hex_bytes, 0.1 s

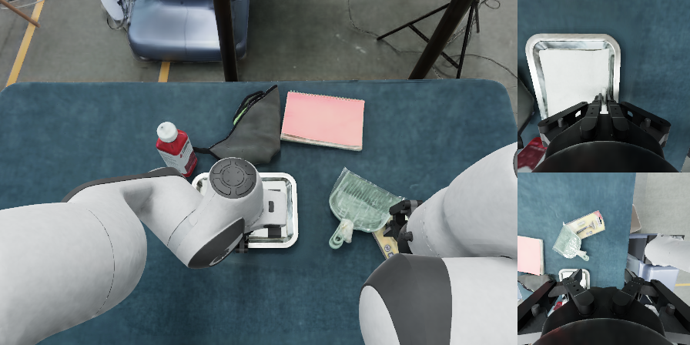R 201 559 80, -2 100 -3, 1 -3 -100, 85. L -39 824 192, 0 100 -1, -1 -1 -100, 9. Camera 864, -1 93 38, 100 1 0

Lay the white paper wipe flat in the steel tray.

800800800800800800005800800800800800800FFF
